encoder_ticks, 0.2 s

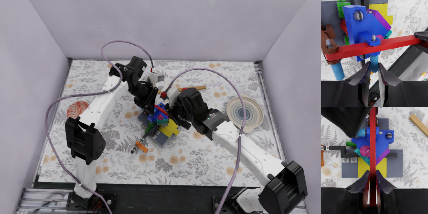R joints 37 92 73 -23 -12 -11, 333 -20 185, 46 60 -65, 80 -60 2, 10. L joints -23 124 120 -75 32 7, 357 60 169, -5 -55 -83, -54 -69 49, 12. Camera -5 10 909, 46 2 -89, 2 -100 0
2463,3091,2877,1785,1911,1920,10,1782,3458,3415,1192,2415,2131,12

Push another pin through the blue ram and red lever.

2463,3091,2877,1785,1911,1920,0,1781,3477,3448,1169,2417,2126,0
